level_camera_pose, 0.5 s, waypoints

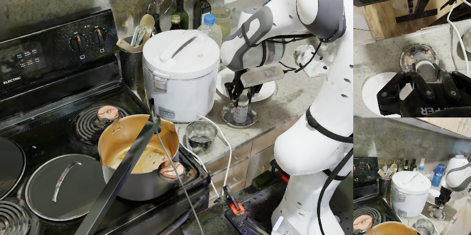R 223 875 1030, 1 100 -2, -94 0 -34, 46. Camera 928, 0 68 74, 100 1 0
R556719508501600498406500466046

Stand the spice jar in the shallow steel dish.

R555719511500600498407500464006
